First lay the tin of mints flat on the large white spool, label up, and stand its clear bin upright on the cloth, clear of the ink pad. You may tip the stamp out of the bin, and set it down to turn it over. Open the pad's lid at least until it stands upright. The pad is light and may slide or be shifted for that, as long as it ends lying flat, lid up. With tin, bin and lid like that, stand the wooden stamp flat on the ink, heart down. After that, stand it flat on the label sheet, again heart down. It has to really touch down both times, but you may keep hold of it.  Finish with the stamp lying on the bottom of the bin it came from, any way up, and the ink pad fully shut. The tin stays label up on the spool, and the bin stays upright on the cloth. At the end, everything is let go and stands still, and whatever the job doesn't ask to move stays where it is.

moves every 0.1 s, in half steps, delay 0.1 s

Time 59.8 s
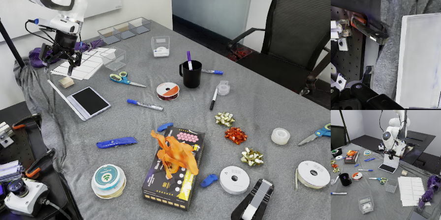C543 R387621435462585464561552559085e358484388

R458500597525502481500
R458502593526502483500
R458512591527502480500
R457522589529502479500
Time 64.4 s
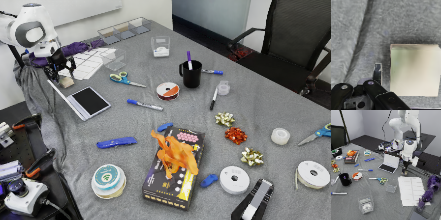C543 R373655470500600501571499571068e348497409

R501504502499498503460
R500504500498500501460
R497502499498500501460
R497502497498500501460
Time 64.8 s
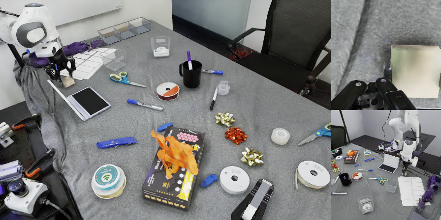C543 R373655471499600502570500571050e349497409

R497502497498500501460
R497502497
R497502497
R497502497
R497502497
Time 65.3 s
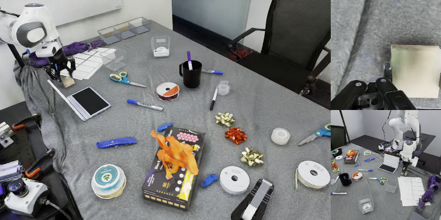C543 R373655471499600502570500571050e349497409

R504458492500496500490
R508412487500490500490
R528406471500474500490
R544410457501460497490
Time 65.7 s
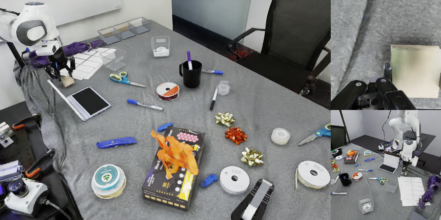C543 R373652471498600500568501573050e349496407

R557434438501450497490
R564458427501446497490
R567472424501444497490
R565478426503442497490
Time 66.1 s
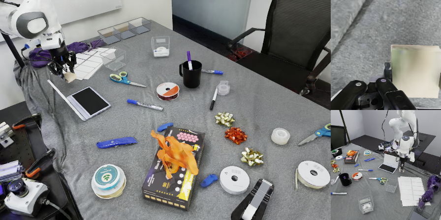C543 R383645463497600499547502588050e352490400

R562478434504442499490
R561476438506440498490
R560476441508440497490
R562476440507440495490
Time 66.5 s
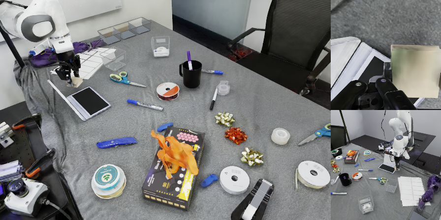C543 R391645455496600498523503597050e357489397

R562478440507440495490
R562478440507442495490
R561478443507442495490
R562478442506440494490
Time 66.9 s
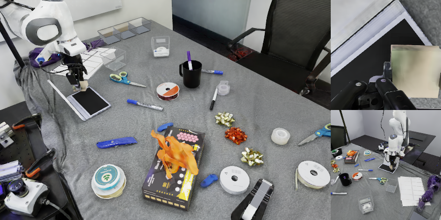C543 R400646447495600497494502600050e362488393

R552492442506446494490
R538506446506452494490
R527512455506462494490
R513520470506474494490
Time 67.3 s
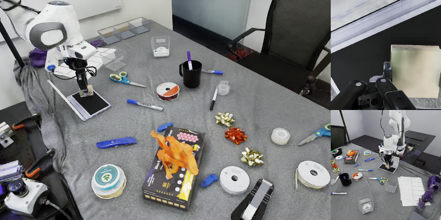C543 R408647439495600497469501595050e366488390

R505524483504484494490
R501524491504490494490
R501522496504494494490
R503514497504496494490
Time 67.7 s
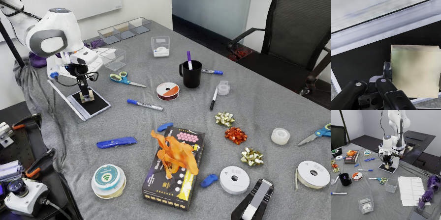C543 R407652436495600497462501592050e369490392

R508510497504498494490
R511508500504498494490
R511510500506498494490
R511516500506498494490
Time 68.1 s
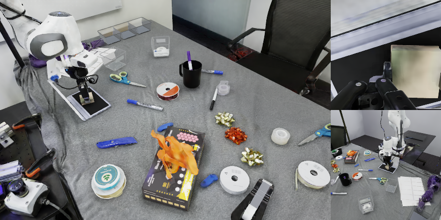C543 R407653435495600497462501592050e370491393

R511516500504498494490
R510516499504498494490
R510516499504498494490
R508516499502498495490
R508516499502498495490
R508516499502498495490
R508514499502498495490
R508514499502498495490
R508514499502498495490
R508514499502498495490
R508514499502498495490
R508514499502498495490
R508514499502498495490
R512472511502496495490
R514430523502494495490
R504428549502486495490
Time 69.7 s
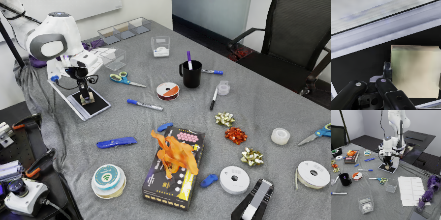C543 R407653436496600498461500592050e370491393

R492430573502478495490
R478444584502472495490
R473462588502470495490
R471476588501468496490
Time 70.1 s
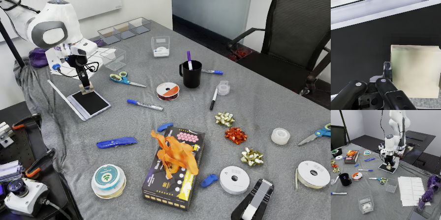C543 R405646447496600499453499588050e367489392

R475484587501468496490
R488492563500476494490
R491496565498476494490
R488498570498474494490
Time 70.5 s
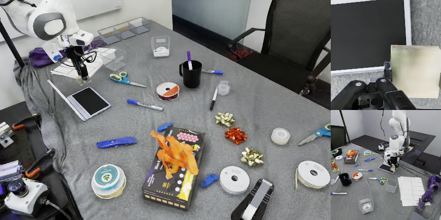C543 R400644459496600499441498581050e365490395

R485496584499470496490
R491496567501478496490
R490496569501476496490
R490496574500474494490
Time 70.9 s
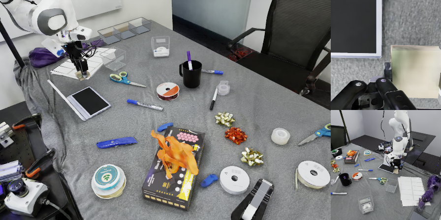C543 R395644470496600499432498573050e364493400

R485494584500470494490
R491494567500476494490
R491496571500476494490
R492496575500474494490
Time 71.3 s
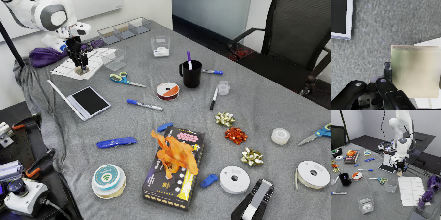C543 R391644481496600499424498564050e364496404

R488496587500470494490
R494496568500478494490
R493500572500476494490
R493502577500474494490
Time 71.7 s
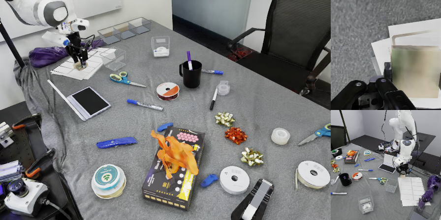C543 R387644490496600498417497556050e364500408

R491504584500472494490
R495502570500478494490
R503518550501484491490
R512530530501490491490
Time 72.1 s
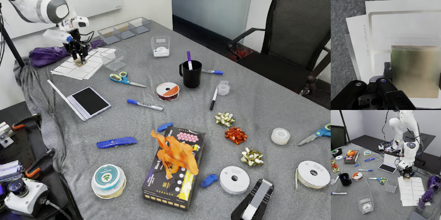C543 R384645500495600498412497547050e364504413

R517536517501492491490
R518534515501494491490
R519528517504494492490
R519516519506494492490
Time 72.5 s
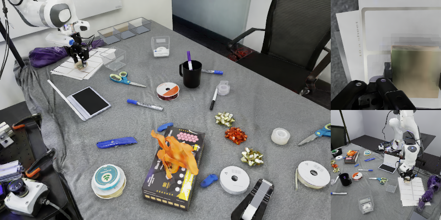C543 R383652501495600496411497545050e364509416

R519512519506494492490
R519510517505496490490
R519510517505496490490
R518514515505496490490
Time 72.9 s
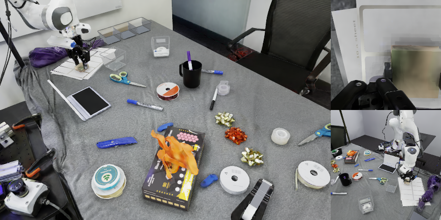C543 R383654502495600496410497544050e365510417

R518516515505496490490
R518514515506496492490
R518514515506496492490
R518514515506496492490
R518514515506496492490
R518514515506496492490
R518514515506496492490
R518514515506496492490
R518514515506496492490
R518514515506496492490
R518514515506496492490
R518514515506496492490
R518514515506496492490
R518514515506496492490
R520466514506496492490
R520418514506496492490
R546382516506498492490
R569354510504498492490
R590366503502500493490
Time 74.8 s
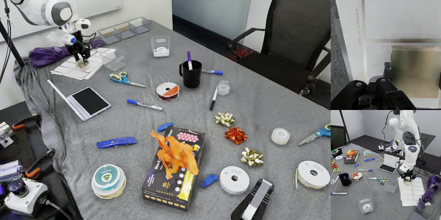C543 R385647504496600498410498543050e365509416

R601394499502500493490
R603424498501502496490
R578454498
R577468503501508496490
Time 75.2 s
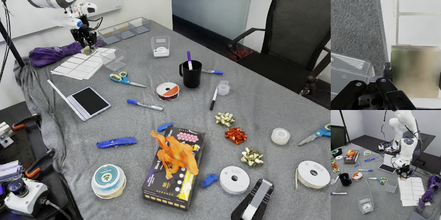C543 R398632505497600498410499544050e367503411

R583476507501514496490
R591482511501518497490
R580486512501518497490
R574494512501518497490
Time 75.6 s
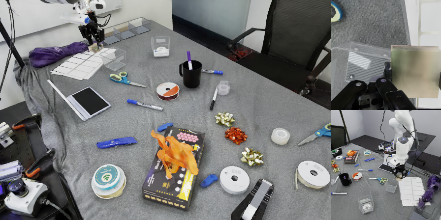C543 R409630505498600498413499549050e369504410

R566498513501518496490
R558498514501520496490
R553498513501518496490
R546496511501518496490
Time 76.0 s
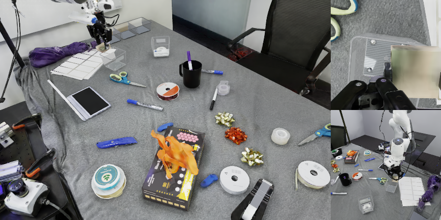C543 R417630506497600498417499555050e372508412

R541494509501516496490
R539492508501514496490
R537492508501512496490
R536492506501512496490
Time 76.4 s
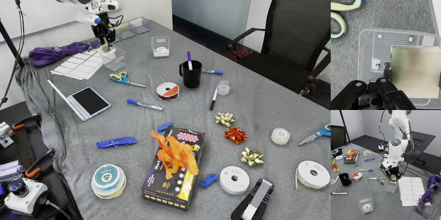C543 R421631506497600498420499559050e374510413

R536492506501514496490
R529492505501512496490
R525490504501508496490
R520490504501506496490
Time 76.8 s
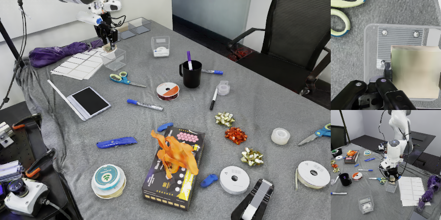C543 R423632507497600498422499562050e375511414

R518488504501506496490
R518488502501506496490
R518488502501506496490
R515490501501504497490
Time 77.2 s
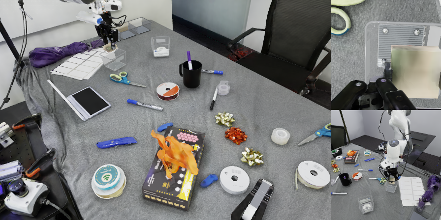C543 R424631507498600498423499563050e375511414

R508494499
R504496499
hold
hold
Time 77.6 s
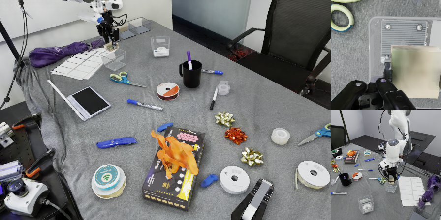C543 R426630508498600499423499564050e375512414

hold
R501524496
R500548494
R500550494
R501558497
R503556501
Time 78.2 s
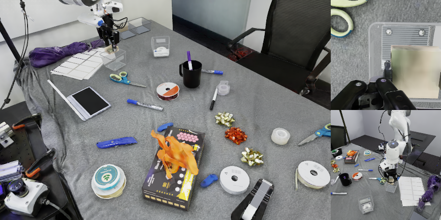C543 R425636506497600497423500564050e376514415

R506552504
R506538504
R506532506
R507528508
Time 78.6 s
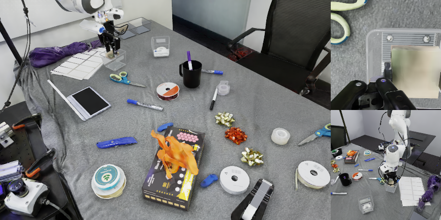C543 R425642506497600497423500564050e376516416

R507526508
R507528508
R507528508
R508528510
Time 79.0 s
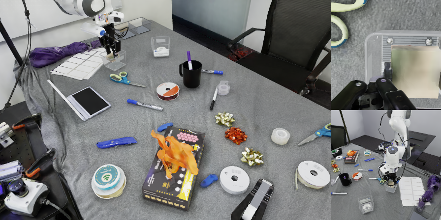C543 R425645505497600497423500564050e377518417

R508526510
R508520510
R508514510
R508510510
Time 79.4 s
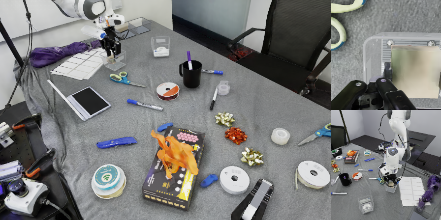C543 R425647505497600497423500564050e377519418

R508506510
R508506510
R505506509
R504506505
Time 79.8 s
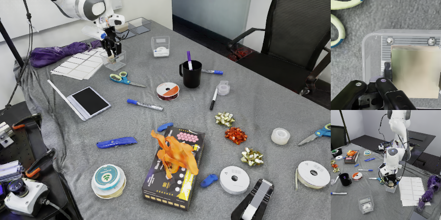C543 R425647506498600498423500564050e377519418

R503504501
hold
hold
hold
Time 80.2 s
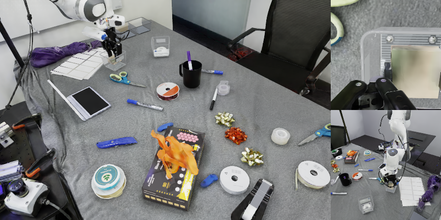C543 R426648507498600499423499564050e377520418

hold
R500498500499498498514
R499498498499498498508
R499498498499498498508
hold
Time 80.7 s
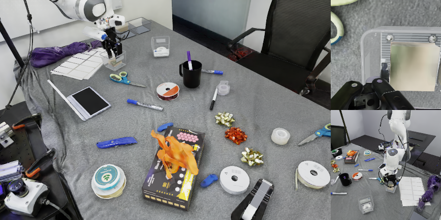C543 R426648507498600499423500564058e377520418

hold
hold
hold
hold
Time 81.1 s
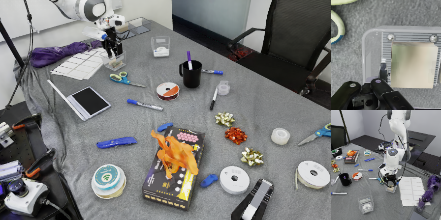C543 R426648507499600499423500564058e377519418

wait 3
R499472498
R499446498
R499418496
R495400491
R484392465495512504500
R473392442493520505500
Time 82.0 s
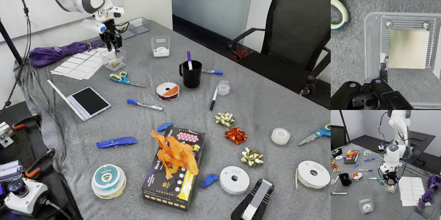C543 R427638509500600501423500564058e376515416

R460422416489534504493
R448450400489544504493
R448476412491538505494
R445488409491540505495
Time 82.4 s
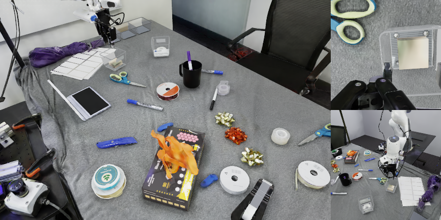C543 R425626501501600497432503573051e372505410

R447490408493544505495
R455490427495538504495
R452486423497542503495
R449484420497546503495
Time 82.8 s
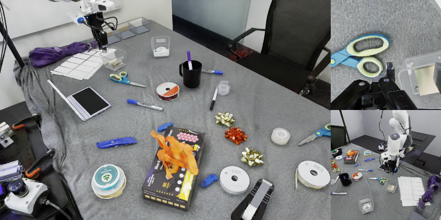C543 R419626487499600491448507585045e367498404

R455486433497540503500
R452486428497542503500
R450484424497544503500
R455486437499538504500
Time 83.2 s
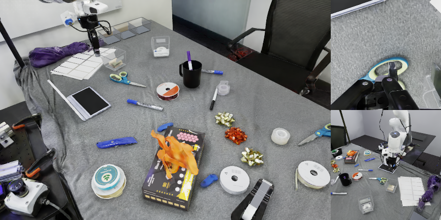C543 R415625478498599488462510592041e364493400

R452486430499540504491
R448484425499546503491
R455486437499540503493
R451484432499542503500
